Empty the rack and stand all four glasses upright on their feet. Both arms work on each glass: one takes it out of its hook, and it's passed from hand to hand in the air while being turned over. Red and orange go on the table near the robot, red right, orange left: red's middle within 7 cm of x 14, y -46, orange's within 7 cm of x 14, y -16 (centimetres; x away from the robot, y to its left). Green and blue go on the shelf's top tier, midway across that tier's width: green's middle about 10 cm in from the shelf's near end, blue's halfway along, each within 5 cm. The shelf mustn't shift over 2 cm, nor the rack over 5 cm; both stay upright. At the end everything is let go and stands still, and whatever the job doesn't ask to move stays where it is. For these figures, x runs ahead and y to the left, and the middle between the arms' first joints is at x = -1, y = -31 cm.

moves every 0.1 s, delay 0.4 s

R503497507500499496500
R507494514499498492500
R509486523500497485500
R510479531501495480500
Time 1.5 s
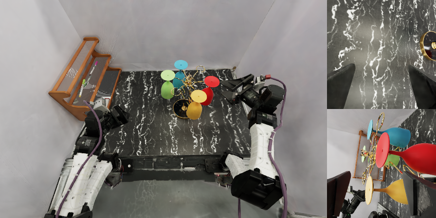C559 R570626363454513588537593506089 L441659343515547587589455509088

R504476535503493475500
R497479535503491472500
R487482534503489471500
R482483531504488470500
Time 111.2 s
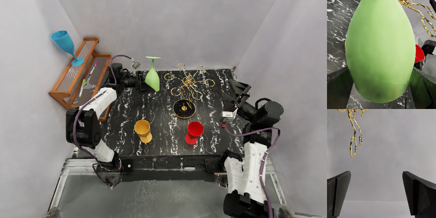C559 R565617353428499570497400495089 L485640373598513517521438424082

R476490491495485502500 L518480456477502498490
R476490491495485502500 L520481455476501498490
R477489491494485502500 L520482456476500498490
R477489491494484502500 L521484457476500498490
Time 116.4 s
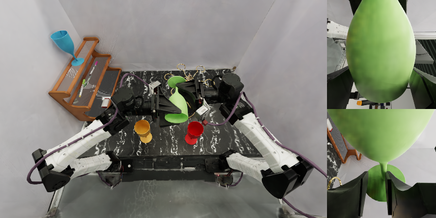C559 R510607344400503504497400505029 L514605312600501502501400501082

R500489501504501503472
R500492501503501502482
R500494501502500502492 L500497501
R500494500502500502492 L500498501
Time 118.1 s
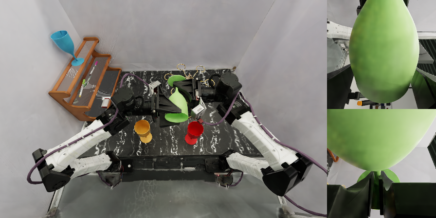C559 R509604345400499506501400500009 L514605312600500502500400501088

R500505500 L484501499
R500504500 L477501499
R500503500 L471500498502500501500
R500503500 L469501496504500501500
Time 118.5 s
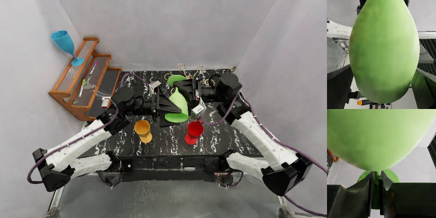C559 R509604345400499506501400500009 L514605312600500502500400501088

R500502500496500499492 L472505496508501501500
R500502499492500500492 L475506497512502501500
R500501499485500500492 L480508498518503502500
R500498499480500501492 L484509500521504503500
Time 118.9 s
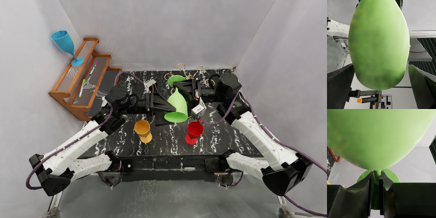C559 R509604345400500507500400501009 L507603312600500502500400500088

R500496500476500502492 L486506502524504503500
R500492500474500503492 L486500503527504502500
R500491499473500503492 L487495505528504501500
R500491499473500503492 L488495506529504501500
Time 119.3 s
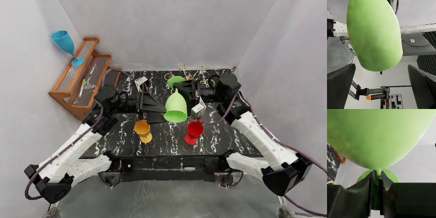C559 R508607345400502507499401515009 L500603313600501501501401483088

R501491499473500503492 L490496508528504501500
R501492499472500503492 L490496510528503501500
R502492499472500503492 L491495513528503501500
R501492499472500503492 L492493514528503501500
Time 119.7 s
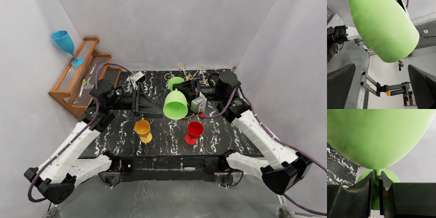C559 R508607345400502507500407537009 L497602315600502499501408462088

R502491499473500503492 L493492516528503501500
R503491499473500503492 L494492517528503502500
R503491499473500503492 L494491519527503502500
R503491498473500503492 L495490521527503502500
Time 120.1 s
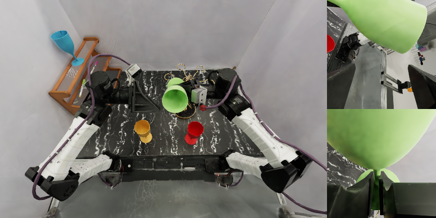C559 R508607345400502506502421561009 L495599319600503497500421438088

R502490498473499504492 L496491522527503502500
R502490498473499504492 L497491523526503502500
R502490498473499504492 L498490525526503502500
R502488498474499504492 L498489526526503502500
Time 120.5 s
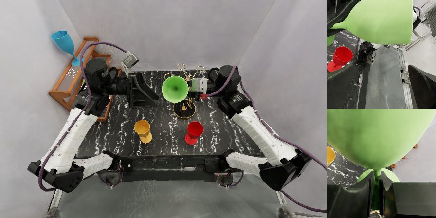C559 R508607345400503507504440580009 L494594325600504495499441419088

R502486498476499504492 L498489526524503502500
R503486498479499504492 L498492522520503502500
R503487498483499503492 L498495518516502502500
R503488498489499503492 L497500510509502502500
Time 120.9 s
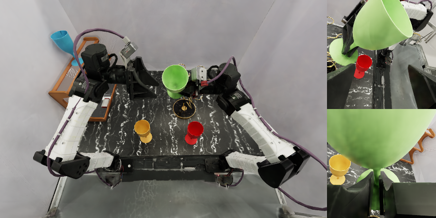C559 R508608345400503507505466594009 L494588334600506495497466406088

R502487498492499503492 L497500507507501502500
R502487499494499503492 L497500506505501501500
R502487500495499502492 L498498506505501501500
R502487500496499502492 L498499507504501501500
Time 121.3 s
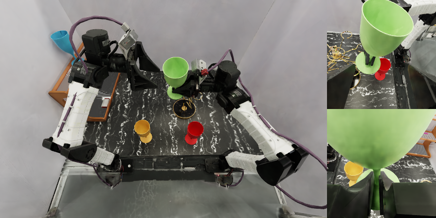C559 R508608345400503507506488599009 L495584342599509494495487401088

R503486500497500503492 L498499507504501501500
R503487499497500503492 L497499507503501501500
R503488500497500502492 L497499506503501501500
R503488500 L497500504
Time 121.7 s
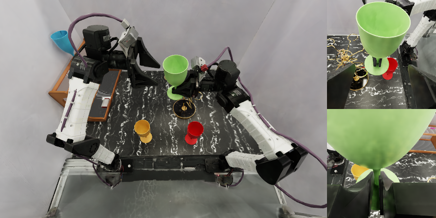C559 R507608345400503506506497600009 L496583344599510494494495400088

R503488501 L497503501
R503488501502499502492 L497504498
R503488501503499502492 L497503498
R503488501503499502492 L497503498
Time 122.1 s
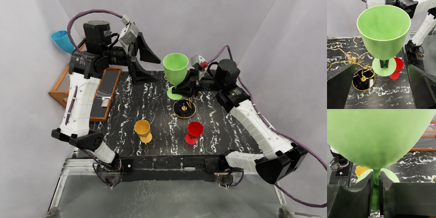C559 R507608345400503507507502600009 L496581347599510494494501400088

R502489500504499502492 L497502498
R501492499503499502492 L497502498
R500495499 L498502498
R500497500 L499501499
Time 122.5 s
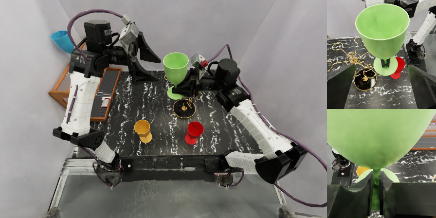C559 R508607345400502507507503600009 L496582347599511494494501400088

hold
hold
hold
hold
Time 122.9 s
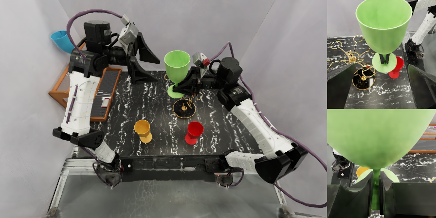C559 R508605345400501505505502600009 L495582346599511493494499400088

hold
hold
L506500499
L512500497499499499500
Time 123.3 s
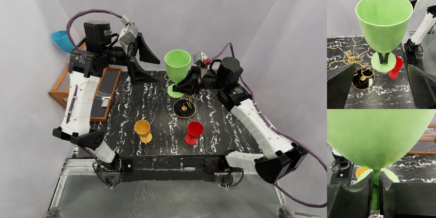C559 R508604345400500505505500600009 L495582346599511493493498400088

L525501495499499498500
L536499493500499497500
L539492492503498496500
L536488497505497496500
L529488502505495497500
L525489503504495497500
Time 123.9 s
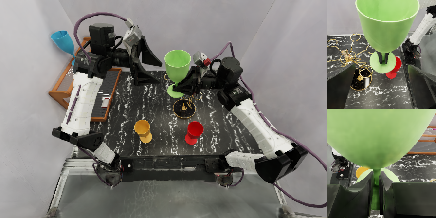C559 R508604345400500505505500600009 L500586345599511491492493401088

L522492505502495498500
L520493506502495498500
L515494507502496498500
L511493506502496498500
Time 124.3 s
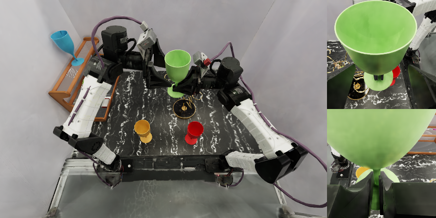C559 R508604345400500505505500600009 L509585343599510490490496401088

L507491505502497498470
L506491504502497498470
L506491503502498498478
L506492502502498498485
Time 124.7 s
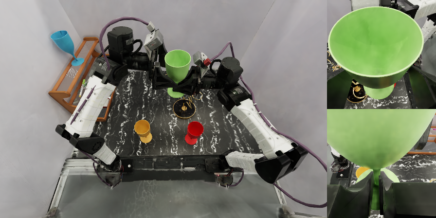C559 R508604345400500505505500600009 L512586343599510492492496400084

L505492502502498498485
R499503500 L504493502502498498485
R499503501 L503493502502498498490
R499504502 L502494502502499498490
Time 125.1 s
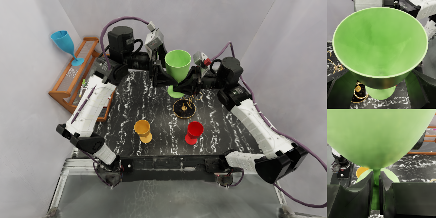C559 R508604345400500505505501600009 L513585344599510492492496400073

R499504501500500499540 L501495502503499498490
R499504501499500499540 L501495501503500498490
R499504501499500499540 L500496500503500499490
R499504501499500499540 L498499498
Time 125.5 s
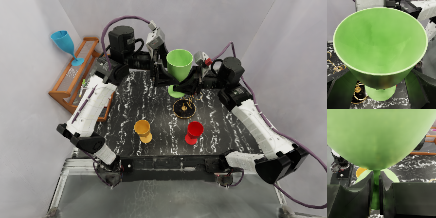C559 R509603345400500505505500600009 L514585344599510493494495400073

R499504501499500499539 L498500496
R499504501499500499526 L498500496
R499503500 L498501496
R499503500 L498501496
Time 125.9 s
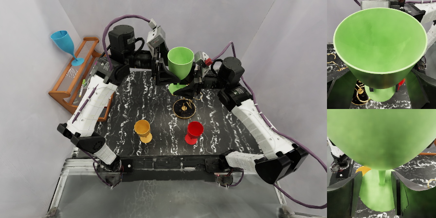C559 R509604345400500506506500600062 L515584345600508496496497400073

R499502500 L498501496
R499502500 L498501496
L498500497
L498499497
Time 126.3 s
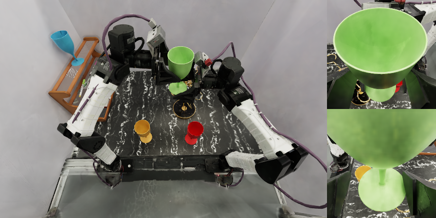C559 R509604345400500505505499600088 L515584345600508496496497400073

L499499497
L499498498
R507500501 L499498498
R513499500 L499498498
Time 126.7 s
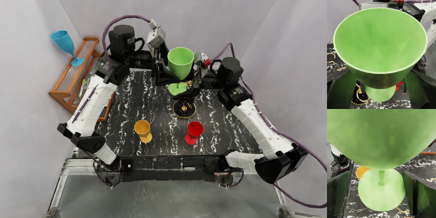C559 R508605345400501505505500600088 L514584345599509495495497400073

R524500500 L492498499
R534500499 L485497500
R543496500501502501500 L474497504499496500490
R546490497504503501500 L463497509499492501490
R534488494505501501500 L470500506498493501490
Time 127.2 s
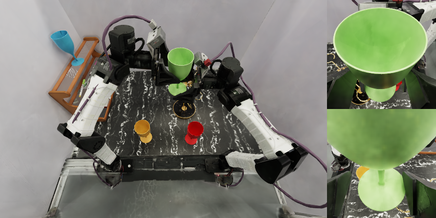C559 R510605346400501507507502600088 L514584344599509493493498400073

R529489497505502501500 L468505509496490502490
R526491503504505501500 L467511516494487503490
R524492506504506501500 L469517522492485504490
R526491513505510501500 L464518526491481504490
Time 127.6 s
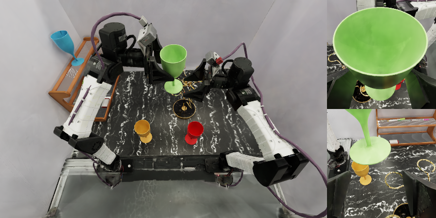C559 R524607350401502516516504599088 L506579345600506497497502400073

R524490515505512500500 L463518526491480504490
R522490515505512500500 L466518525491480504490
R516489510505509500500 L463517528492477504490
R509489503506505500500 L461519530491475504490
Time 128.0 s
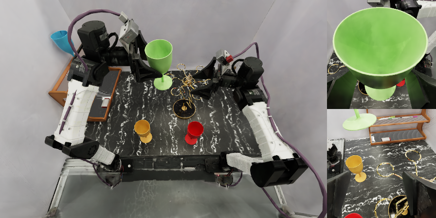C559 R530607354403502524524505597088 L496577347600506507507503400073

R504488499506502500500 L466521529491477504490
R504488498506501500500 L462521531491475503490
R504488497506500500500 L460521531490475503490
R503488497506500500500 L463521530491477503490
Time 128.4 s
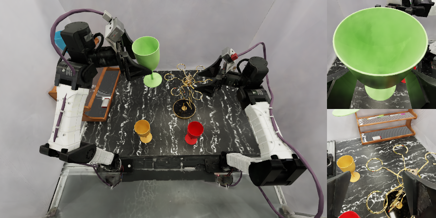C559 R535608358405503532533506594088 L484576351596506526526503403073

R503488496506500500500 L460520530491476502490
R501488496506499500500 L458520530491475502490
R501489496506499500500 L462520527491477501490
R500491498505499500500 L458519528491475501490
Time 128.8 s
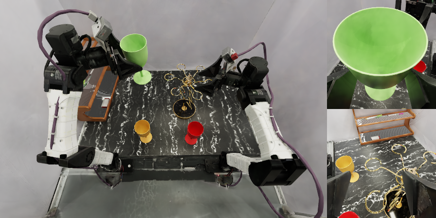C559 R535607358406503534534506594088 L474577356590508543543502410073

R500493499504500500500 L456521529491475501490
R499495499 L458521528491476500490
R499496499 L455521528491475500490
R499497499 L453522528491474499490
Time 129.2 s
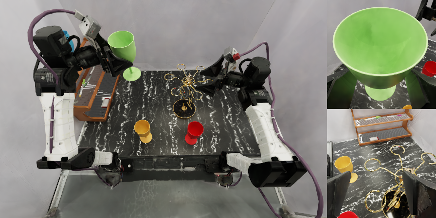C559 R536606358406501534534503594088 L464577360581508558558502419073

L456520525491476499490
L452521526491475499490
L450520526492474498490
L453520524492476498490
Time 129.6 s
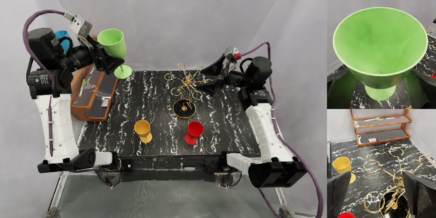C559 R536604358406501534534500594088 L454577364570509571571502429073

L450521524492475498490
L447520524493474498490
L451520523493476497490
L447521523493474497490
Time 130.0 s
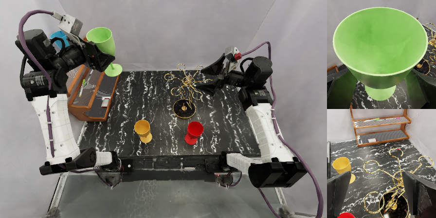C559 R536604358406501534534500594088 L443579369555511582583501444073

L445520524494474497490
L447518523495475498490
L443519524495474498490
L441521525495474497490
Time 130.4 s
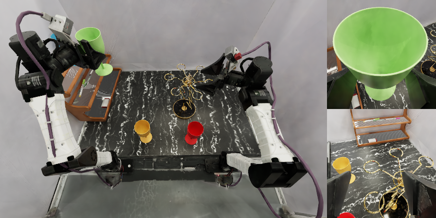C559 R536604358406501534534500594088 L430580372538513591592500461073

L442522525495475497490
L439522524495474497490
L438521523496473497490
L441520522497475497490
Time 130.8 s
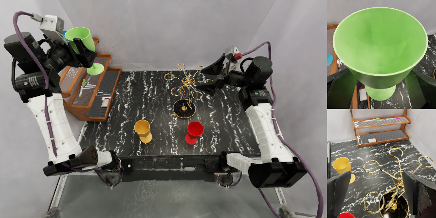C559 R536604358406501534534500594088 L419581375521513597598501479073

L438519521497474497490
L436519520497473497490
L437519519497474497490
L435518517498473497490
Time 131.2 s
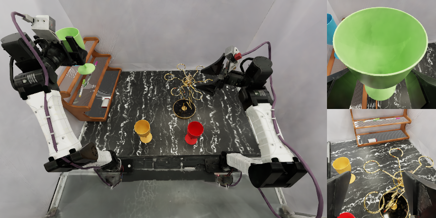C559 R536604358406501534534500594088 L406583378503514599600501497073

L435515514500473498490
L437512511501474499490
L438515510501474499490
L441520510501476499490
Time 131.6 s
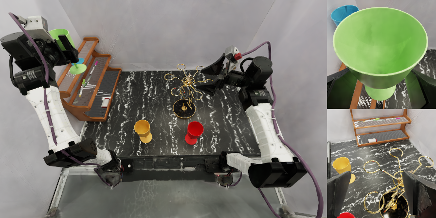C559 R536604358406501534534500594088 L395587382488517598599500512073

L445523509501478499490
L454524508500481498490
L460525507500483498490
L466524506500485498490
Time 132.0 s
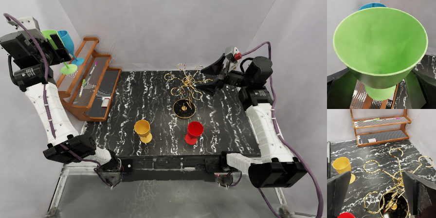C559 R536604358406501534534500594088 L382587384470515594595501530073

L468526505500487498490
L471523503500488498490
L472520502500488498490
L475518501501489498490
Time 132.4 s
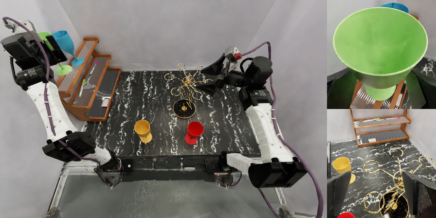C559 R536604358406501534534500594088 L374592386461515591592501540073

L476518501501489498490
L475520500500489498490
L477517499500490498490
L480513499500490498490
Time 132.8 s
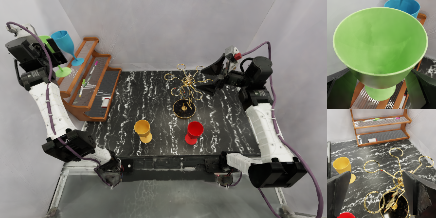C559 R536604358406501534534500594088 L371594386457515589590501543073

L482512499500491498490
L483513499500492498490
L484513500500492498490
L484513500500492498490
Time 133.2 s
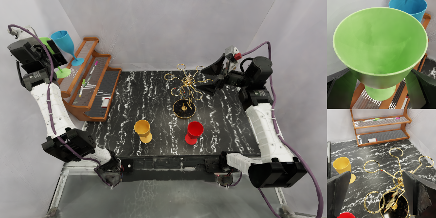C559 R536604358406501534534500594088 L369596387455515588589501545073

L486512499499493498490
L489508499500495498490
L493505500500497499490
L496505502
